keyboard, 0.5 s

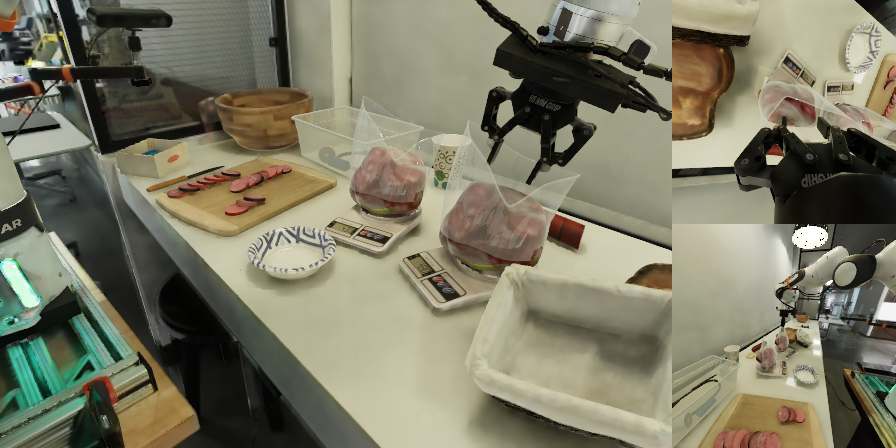R 246 229 589, -22 96 18, -77 -28 58, 59. Camera 416, -2 47 88, 100 3 0

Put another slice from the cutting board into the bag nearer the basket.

> a61 r46 w16 x1
